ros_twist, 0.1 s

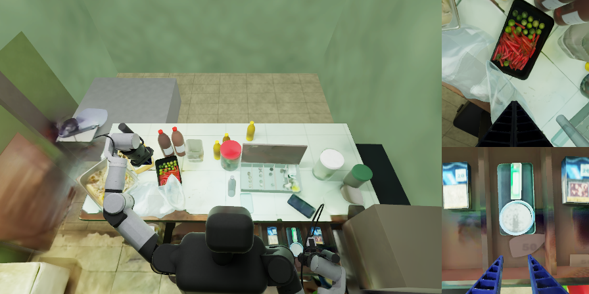R 86 -436 36, 39 2 -92, 2 -100 -1, 31. L 473 403 330, 22 -7 -97, 69 -70 21, 2. Camera -116 -18 1337, 57 3 -82, 3 -100 -2

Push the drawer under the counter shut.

right_twist: {linear: {x: 0.018, y: 0.013, z: -0.015}, angular: {x: 0.03, y: -0.04, z: 0.00}}
right_gripper: {position: 0.030}
left_twist: {linear: {x: 0.000, y: 0.000, z: 0.000}, angular: {x: 0.00, y: 0.00, z: 0.00}}
left_gripper: {position: 0.003}
